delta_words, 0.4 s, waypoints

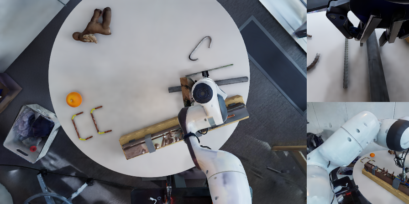R 250 1083 -55, 27 96 4, 15 0 -99, 47. Camera 1100, -1 99 -13, 100 1 0

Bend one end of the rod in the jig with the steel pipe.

R right 1 tipaway 0 close 41
